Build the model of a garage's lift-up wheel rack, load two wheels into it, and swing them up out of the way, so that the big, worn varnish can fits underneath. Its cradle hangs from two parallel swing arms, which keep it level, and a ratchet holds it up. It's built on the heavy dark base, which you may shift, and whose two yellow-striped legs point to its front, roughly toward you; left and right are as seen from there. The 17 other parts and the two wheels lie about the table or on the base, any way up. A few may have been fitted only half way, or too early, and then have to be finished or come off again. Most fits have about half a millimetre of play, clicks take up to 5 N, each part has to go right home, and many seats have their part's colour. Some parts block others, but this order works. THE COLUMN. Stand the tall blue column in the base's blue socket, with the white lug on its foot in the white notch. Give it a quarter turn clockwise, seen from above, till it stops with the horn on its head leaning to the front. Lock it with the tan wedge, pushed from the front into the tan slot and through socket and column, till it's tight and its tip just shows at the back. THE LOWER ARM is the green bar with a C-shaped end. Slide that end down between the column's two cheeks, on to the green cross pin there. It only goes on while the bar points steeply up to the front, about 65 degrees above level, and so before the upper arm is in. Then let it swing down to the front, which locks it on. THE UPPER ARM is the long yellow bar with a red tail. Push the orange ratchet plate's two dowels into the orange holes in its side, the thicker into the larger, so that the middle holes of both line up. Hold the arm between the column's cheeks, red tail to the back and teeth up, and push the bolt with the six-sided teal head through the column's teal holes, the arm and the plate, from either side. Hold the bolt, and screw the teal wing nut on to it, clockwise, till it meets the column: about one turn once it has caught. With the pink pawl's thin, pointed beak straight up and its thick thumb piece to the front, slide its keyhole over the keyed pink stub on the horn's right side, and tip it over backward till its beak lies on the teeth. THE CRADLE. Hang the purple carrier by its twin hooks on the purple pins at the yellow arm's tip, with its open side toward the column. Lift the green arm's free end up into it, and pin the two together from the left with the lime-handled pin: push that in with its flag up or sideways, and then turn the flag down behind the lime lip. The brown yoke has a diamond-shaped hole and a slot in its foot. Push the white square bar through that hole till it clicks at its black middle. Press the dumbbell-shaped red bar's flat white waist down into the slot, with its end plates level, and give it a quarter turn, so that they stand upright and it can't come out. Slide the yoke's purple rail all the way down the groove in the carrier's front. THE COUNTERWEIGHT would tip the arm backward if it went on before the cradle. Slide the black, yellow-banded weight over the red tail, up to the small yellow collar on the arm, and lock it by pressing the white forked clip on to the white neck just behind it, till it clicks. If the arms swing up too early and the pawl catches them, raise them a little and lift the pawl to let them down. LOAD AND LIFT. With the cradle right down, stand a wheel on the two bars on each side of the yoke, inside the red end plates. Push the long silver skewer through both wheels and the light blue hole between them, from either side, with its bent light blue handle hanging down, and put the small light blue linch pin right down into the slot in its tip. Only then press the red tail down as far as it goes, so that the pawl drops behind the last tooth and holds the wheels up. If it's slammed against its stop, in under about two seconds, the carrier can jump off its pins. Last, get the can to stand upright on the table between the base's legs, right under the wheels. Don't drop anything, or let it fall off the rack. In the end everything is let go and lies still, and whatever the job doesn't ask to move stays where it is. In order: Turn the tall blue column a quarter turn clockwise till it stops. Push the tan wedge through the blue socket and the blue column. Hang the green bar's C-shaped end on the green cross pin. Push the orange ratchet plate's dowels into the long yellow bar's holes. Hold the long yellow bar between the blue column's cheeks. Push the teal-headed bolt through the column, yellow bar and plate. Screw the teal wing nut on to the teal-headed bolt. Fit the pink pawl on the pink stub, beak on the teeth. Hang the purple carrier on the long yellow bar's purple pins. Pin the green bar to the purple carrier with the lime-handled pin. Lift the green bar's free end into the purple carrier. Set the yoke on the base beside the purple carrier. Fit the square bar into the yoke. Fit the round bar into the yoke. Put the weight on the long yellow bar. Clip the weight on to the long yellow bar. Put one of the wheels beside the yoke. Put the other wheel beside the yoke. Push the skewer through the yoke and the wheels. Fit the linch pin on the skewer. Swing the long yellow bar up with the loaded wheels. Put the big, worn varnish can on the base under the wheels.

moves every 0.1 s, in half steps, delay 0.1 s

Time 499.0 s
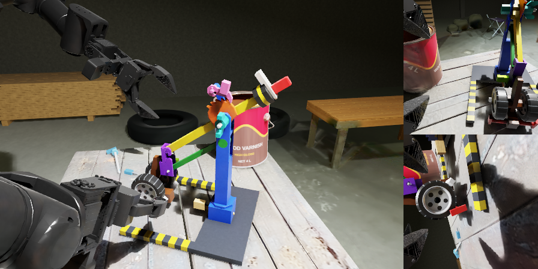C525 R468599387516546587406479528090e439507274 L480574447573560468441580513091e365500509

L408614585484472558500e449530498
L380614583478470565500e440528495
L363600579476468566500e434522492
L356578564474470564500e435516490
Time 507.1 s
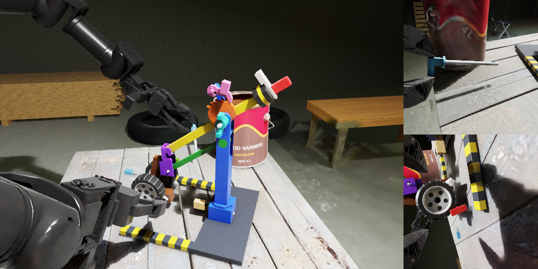C525 R468599387516546587406479528090e439507274 L496602482579549464454587517034e383511505

L502514421490532481490e553536470
L490516422487530483490e549538470
L487512426487528485490e543536468
L480514430486526491490e537534469
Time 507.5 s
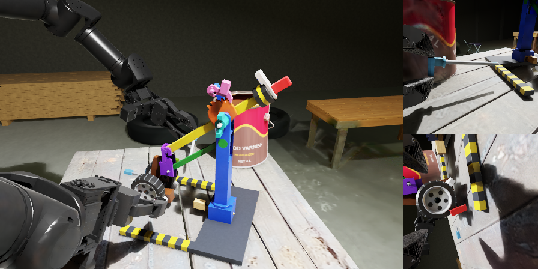C525 R468599387516546587406479528090e439507274 L497602466575533443472594518034e394517499

L476510440485520493490e531532472
L478506448487516493490e526528475
L477508456488516498490e521526476
L478510467490514498490e517524479
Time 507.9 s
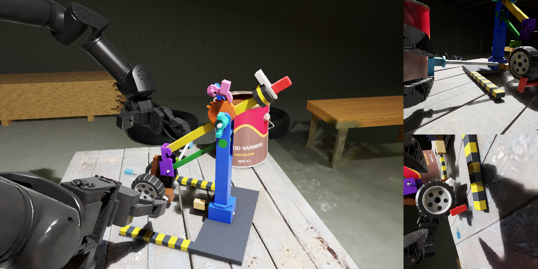C525 R468599387516546587406479528090e439507274 L493603454568522430480597512034e400523494

L487506477492508498490e512518484
L491506486496504499490e506510491
L493504494e503504496
L494506501
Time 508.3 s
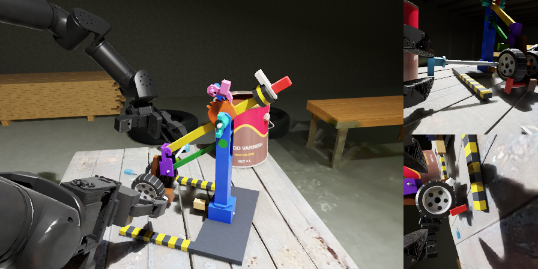C525 R468599387516546587406479528090e439507274 L492603449564518425483598508034e402526491

L496506501
hold
hold
hold
